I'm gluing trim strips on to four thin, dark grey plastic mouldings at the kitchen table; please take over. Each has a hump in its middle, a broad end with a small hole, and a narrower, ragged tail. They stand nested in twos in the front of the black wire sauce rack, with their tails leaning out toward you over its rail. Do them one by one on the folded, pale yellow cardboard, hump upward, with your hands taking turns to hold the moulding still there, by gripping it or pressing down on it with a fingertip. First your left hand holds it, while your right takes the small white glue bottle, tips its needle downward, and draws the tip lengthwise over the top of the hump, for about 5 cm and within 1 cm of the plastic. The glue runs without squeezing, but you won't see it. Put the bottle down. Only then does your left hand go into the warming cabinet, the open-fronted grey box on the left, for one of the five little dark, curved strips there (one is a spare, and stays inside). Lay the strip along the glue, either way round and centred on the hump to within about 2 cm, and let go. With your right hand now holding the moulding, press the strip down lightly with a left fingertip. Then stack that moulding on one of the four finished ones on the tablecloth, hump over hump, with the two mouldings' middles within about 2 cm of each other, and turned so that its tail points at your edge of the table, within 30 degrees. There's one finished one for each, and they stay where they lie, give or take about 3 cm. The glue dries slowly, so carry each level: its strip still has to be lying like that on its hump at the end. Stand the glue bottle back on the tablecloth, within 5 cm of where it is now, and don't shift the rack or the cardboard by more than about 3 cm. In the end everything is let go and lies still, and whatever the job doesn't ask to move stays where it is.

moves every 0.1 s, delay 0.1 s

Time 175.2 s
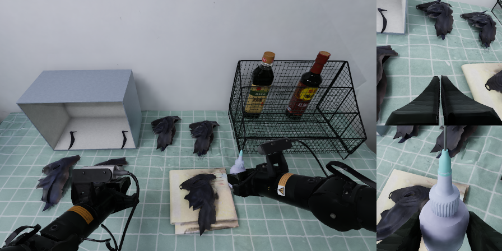C546 R538613314455568557586517548043 L465612309525554581595472489000

R518507497530465490500 L437496530496482501500
R515511494520467498500 L434501533493484502500
R513514491513469503500 L431507533491485504500
R511514489508470512500 L430511533489488505500
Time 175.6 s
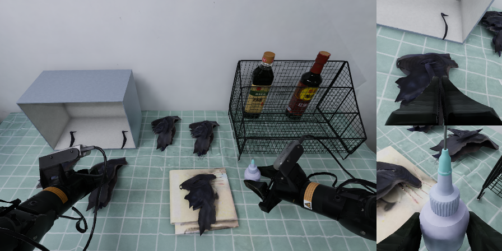C546 R548618316442557558566490575043 L441615318505563578595474515000

R510513488504471518500 L429512532489490506500
R504515492504478518500 L434510531490493507500
R499518494504484514500 L440509529492496508500
R496515495504491509500 L456505524495498507500
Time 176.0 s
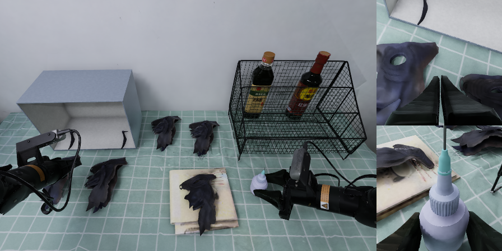C546 R553627314423548542546497589043 L417622326490575566593484532000

R495509497504495506500 L469501519497500506500
R496501498504497505500 L486496513500501503500
R497500498502498503500 L496492509502502502500
R497500497 L502490507503502501500
